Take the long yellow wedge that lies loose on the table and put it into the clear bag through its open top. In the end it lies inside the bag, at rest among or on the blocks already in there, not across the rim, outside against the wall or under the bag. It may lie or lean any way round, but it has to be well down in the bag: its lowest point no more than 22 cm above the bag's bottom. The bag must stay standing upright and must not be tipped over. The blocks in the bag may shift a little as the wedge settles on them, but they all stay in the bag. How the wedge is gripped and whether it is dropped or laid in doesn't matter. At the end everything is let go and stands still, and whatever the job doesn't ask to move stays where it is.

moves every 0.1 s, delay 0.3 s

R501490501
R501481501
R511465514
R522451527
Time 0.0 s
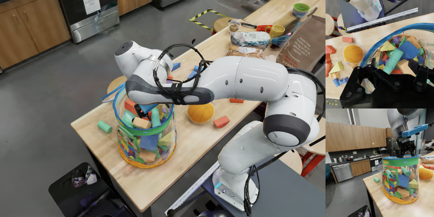C552 R498696394532595497419526448084e584619345

R538451547501504501500
R549456560501507503500
R557470568502510504500
R561481569502511504500
R561493569502512504500
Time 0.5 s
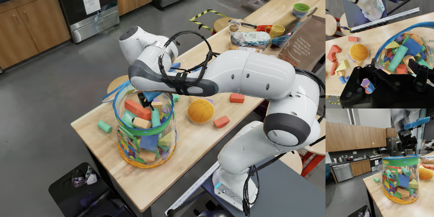C552 R505683405530595497416524452084e586619345

R560502568503513505500
R558511569504514506500
R557518568505515506500
R556525567505515506500
R555530566504516506500
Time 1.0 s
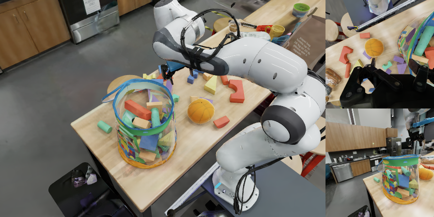C552 R524680429523597494408520467084e588619345

R553538564504516506500
R551543564504516505500
R548549561504515505500
R546554559504515505500
R543560554503514505500
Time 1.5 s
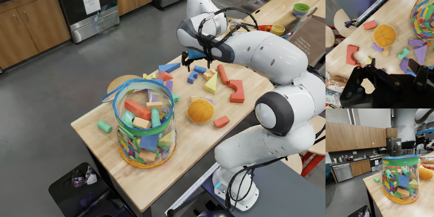C552 R546691456511599495401511493084e587618350

R540565551503513505500
R534571545502512505500
R529576541502512506500
R521570532501509505500
R516563525501505504500
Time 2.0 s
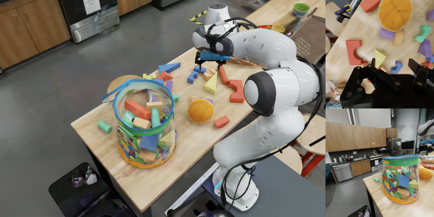C552 R562710475505600499401505511084e584618362

R510545517500502503500
R506530512
R503515507
R501505505
R500499503
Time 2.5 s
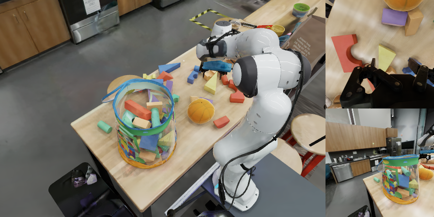C552 R569735485502600499402502521084e580619377

R500497503
R500497503
R501498502
R501498502
R501498501
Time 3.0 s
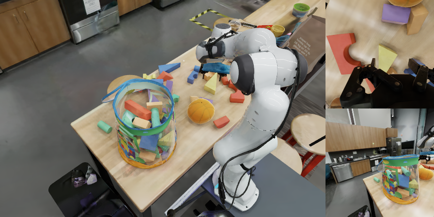C552 R570738486501600499402501521084e579620380

hold
hold
hold
hold
R502503503500502500500
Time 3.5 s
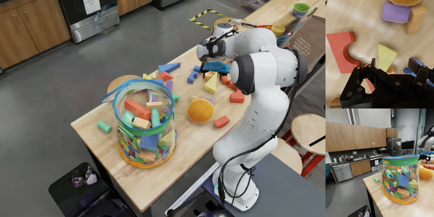C552 R570737487500600500402500521084e579620381

R505506506500505500500
R508516510500511500500
R510527514500517499500
R509534514500519499500
R506537512499518498500
R503530509499513499500
R501522507500509499500
R500514506500506499500
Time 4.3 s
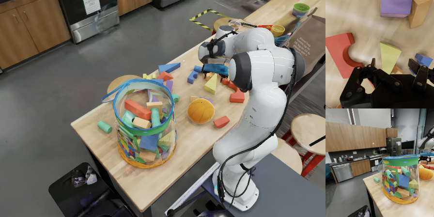C552 R573743489499600500406499533084e578621384

R500509504500504499500
R499509503500503499500
R499510503500503499500
R499515503500503499500
R499518502500503499500
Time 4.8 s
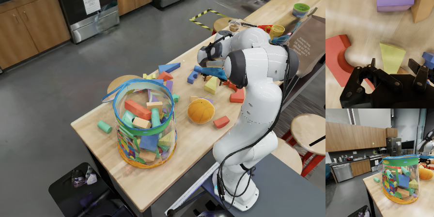C552 R573749490499600500408499539084e577623389

R499520502500503499500
R499520501
R498515501
R498511500
R497507500
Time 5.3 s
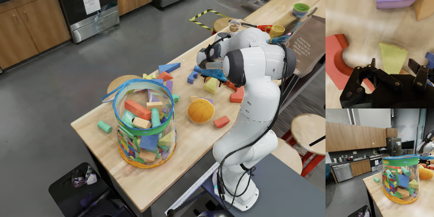C552 R574753491500600500408500540084e576624391

R497505500
R497504500
R497504500
R497504499
R497503499
R498502499
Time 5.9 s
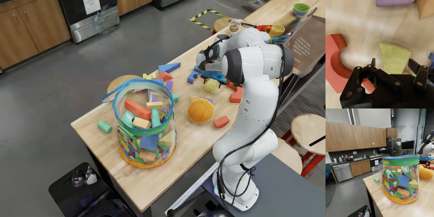C552 R574755491500600500409500540084e575625393

hold
hold
hold
hold
hold
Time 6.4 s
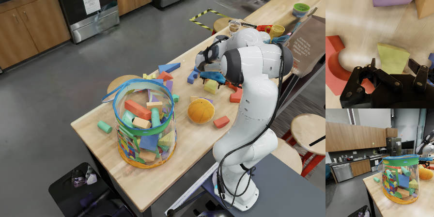C552 R573756491500600500409500542084e575625394

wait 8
R501499499500500500460
R501499499500500500460
R501499499500500500460
R500499500500500500460
R500499500500499500460
R500499500500499500460
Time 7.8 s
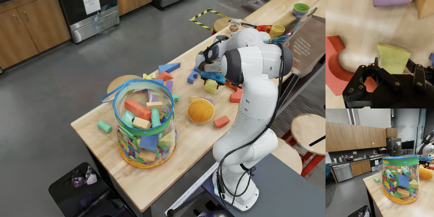C552 R573756491500600500409500542062e575625394

R500500500500499500460
R500500500500499500460
hold
hold
hold
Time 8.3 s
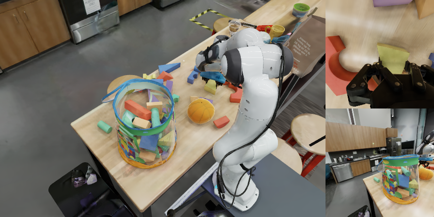C552 R573756491500600500409500542053e575624393

hold
R500492499
R500485498
R500468496
R499454493
R490437483
R481426476
R470423467499503500490
R461425460499503500490
R456432454499503499490
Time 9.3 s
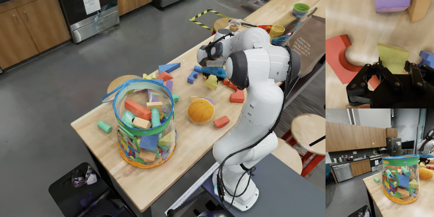C552 R572741489500600501408499539053e578621383

R455438449498503499490
R454443447498503499490
R454446446499503499490
R453449446499503499490
R452451445
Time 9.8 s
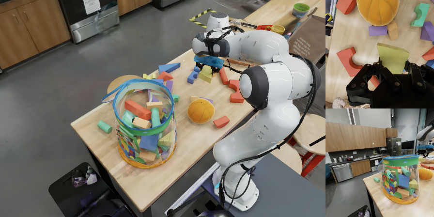C552 R555715475499600501408499540053e583618362

R450453445499503500490
R448454444499503501490
R445456444498503501490
R442457443497503502490
R439458443497503502490
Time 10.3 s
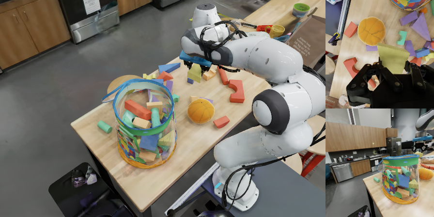C552 R538696456502600502408501540053e587619346

R437460443497503502490
R436463443496503502490
R436465442496503502490
R435469441495503502490
R434473440495502502490
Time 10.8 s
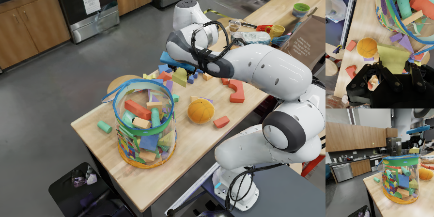C552 R519683437502600504408500540053e590621338

R432479438495502502490
R431485438495502502490
R437493445494502501490
R445499452494502501490
R458501466493502501490
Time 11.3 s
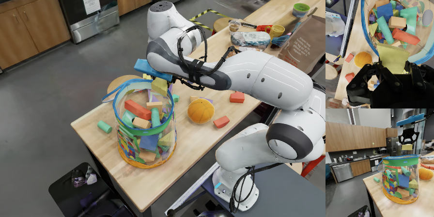C552 R495674413501600506408498540053e589621336

R468501476493502501490
R477499486494502502490
R482497491494502502490
R485496493494502502490
R486495494495502502490
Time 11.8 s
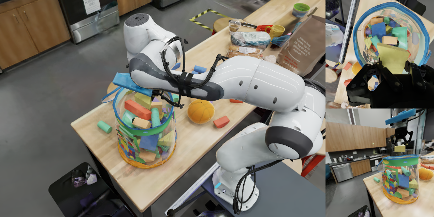C552 R483676401502600505408500540053e586621337

R486495493495502502490
R487495493495502502490
R489496494495501502490
R493497496496501501490
R498498498
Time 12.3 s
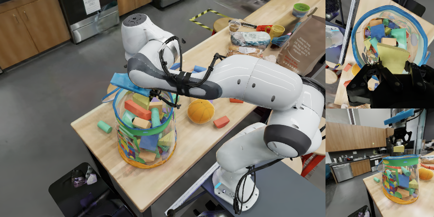C552 R481675400501600503409499541053e585620339

hold
R503499499
R503499500
R502500500
hold
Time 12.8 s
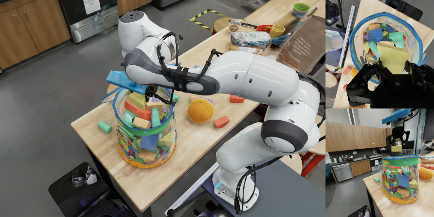C552 R479675399500600500409500542053e584619341

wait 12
R503509502
R504516504
R504531506
R503544508
R501554507
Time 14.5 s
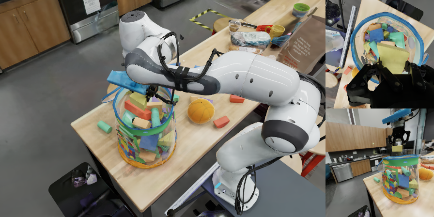C552 R480676399501600499409501543053e584620341

R500558504
R499556501501498502490
R498552500501497502490
R497544499501497502490
R495537499501497502490
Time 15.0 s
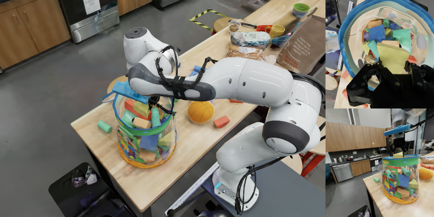C552 R482694401501600499410502544053e584620340

R494526500501497502490
R493519500501497502490
R493511500500497502490
R492506499500497501490
R492503499500497501490
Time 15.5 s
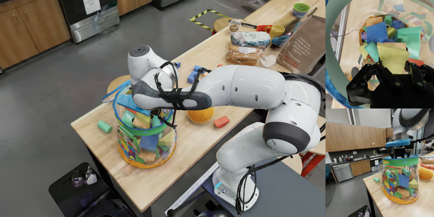C552 R483707401501600500410501544053e584620340

R491502499500497502490
R492502500500497502490
R492502500500497502490
R493502500500497501490
R495502500
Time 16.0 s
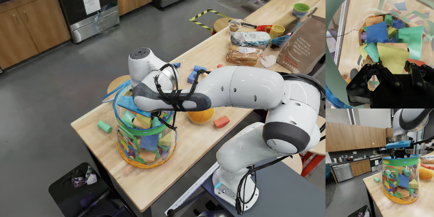C552 R483708401501600500410501544053e584620340

R497501500
R498500501
hold
hold
hold
